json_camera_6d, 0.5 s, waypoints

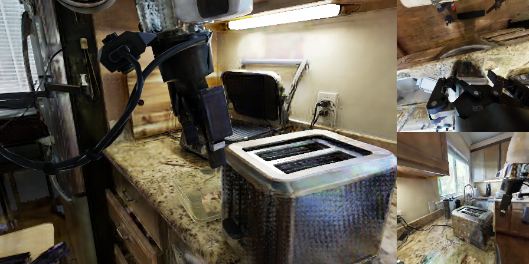R 9 32 361, 19 92 35, -37 -27 89, 88. Camera 361, -3 -95 -30
{"arm": {"position": [0.009, 0.032, 0.361], "rotation": [-0.909, 0.298, -0.292, -0.373, -0.266, 0.889], "gripper": 0.088}}

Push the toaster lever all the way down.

{"arm": {"position": [0.005, 0.031, 0.359], "rotation": [-0.911, 0.299, -0.285, -0.366, -0.261, 0.893], "gripper": 0.087}}
